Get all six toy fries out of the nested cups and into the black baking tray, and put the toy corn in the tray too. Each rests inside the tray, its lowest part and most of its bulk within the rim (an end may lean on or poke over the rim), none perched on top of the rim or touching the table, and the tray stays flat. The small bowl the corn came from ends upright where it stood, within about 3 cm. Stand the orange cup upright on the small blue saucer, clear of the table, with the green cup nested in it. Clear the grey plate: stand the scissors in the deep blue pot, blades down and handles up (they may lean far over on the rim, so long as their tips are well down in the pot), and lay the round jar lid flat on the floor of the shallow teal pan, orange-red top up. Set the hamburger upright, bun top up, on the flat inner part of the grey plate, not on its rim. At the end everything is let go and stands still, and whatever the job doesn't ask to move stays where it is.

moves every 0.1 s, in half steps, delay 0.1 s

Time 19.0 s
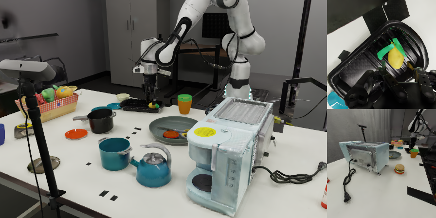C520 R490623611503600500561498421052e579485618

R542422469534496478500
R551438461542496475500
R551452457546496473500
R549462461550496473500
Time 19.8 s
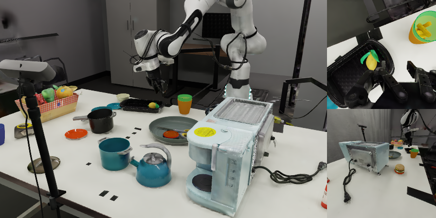C520 R507609596530588537568507428052e583488607

R552486467556494475500
R558488469554494475500
R556490475550494479500
R550490481544494483500
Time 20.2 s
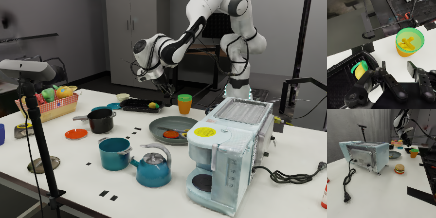C520 R518608590540572556573512432052e582496598

R540490487538496489500
R532490490532496490500
R524488494528498494500
R518488496526498496500
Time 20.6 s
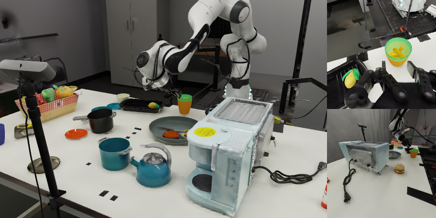C520 R524607588544563564575513435052e582500593

R514490498522498498500
R512490498520498500500
R512490498520498500500
R514490498520498500500
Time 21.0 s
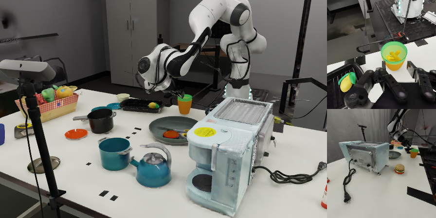C520 R528607587546558567576514436052e582503591

R512492498520498500500
R506492500518498502500
R500492502516498504500
R498492502514498504500
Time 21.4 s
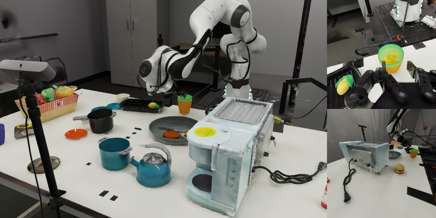C520 R529607587547555569576514437052e582504590

R496492504512498504500
R496492504512498504500
R496494502510498504500
R498498500506498504500
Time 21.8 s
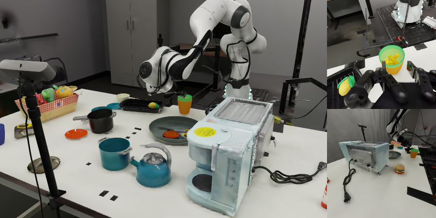C520 R529606587546553572576518438052e582505589

hold
hold
hold
hold
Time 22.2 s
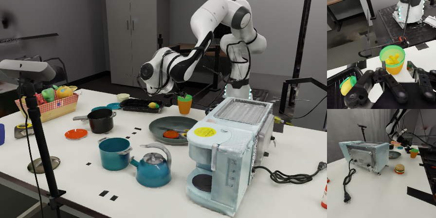C520 R529606587545552573577519439052e582506589

hold
R500498502500502500536
R500500502500502500536
R508510514502500498533
R516522528504498496524
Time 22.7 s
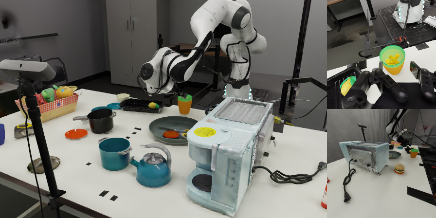C520 R529606587545552573577520439077e582506588

R527536546504498496515
R535544558502498496506
R535546558
R527534542
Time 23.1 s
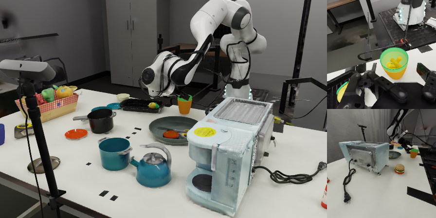C520 R532611594546548574577520439088e582506588

R528526534
R526518528494498504500
R526516528494498504500
R524514526494498504500
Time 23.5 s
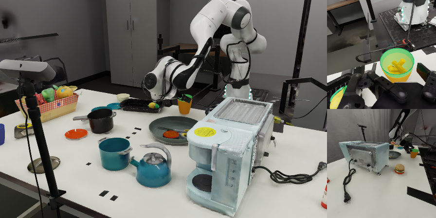C520 R534614598547547575577520439088e582506589

R524512524494498504500
R522510522494498504500
R522510520494498504500
R520510520494498504500
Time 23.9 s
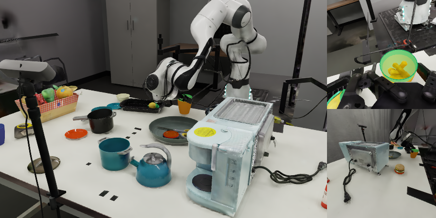C520 R536616600547547575577520439088e582504589

R518508518494498504500
R516506514494498504500
R514502510494498504500
R512502506494498504500
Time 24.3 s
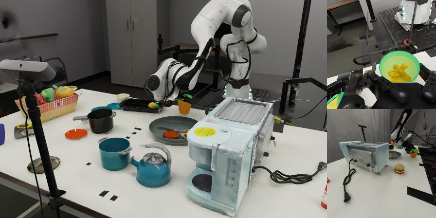C520 R537617602547547575577519439088e583504590

R510500506494498504500
R510500504494498504500
R510502506494498504500
R510500506494498504500
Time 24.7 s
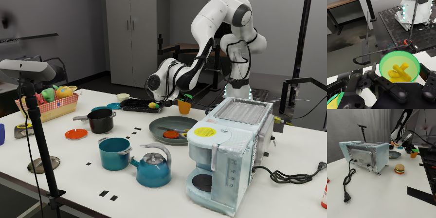C520 R537617602546549574577519440088e583503590

R508498506
R506498504
hold
hold
